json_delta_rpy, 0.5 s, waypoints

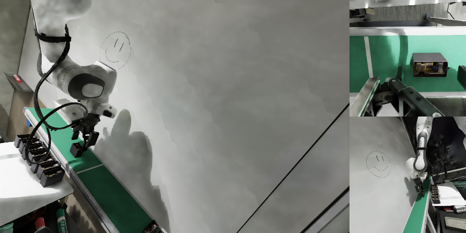R 456 29 97, 0 1 -100, 5 100 1, 77. Camera 92 -425 511, 91 34 -23, 41 -79 45

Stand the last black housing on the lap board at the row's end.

{"arm": {"position": {"x": -0.3, "y": 1.3, "z": -26.1}, "rotation": {"roll": 0.1, "pitch": 0.2, "yaw": -0.4}, "grip": 0.73}}
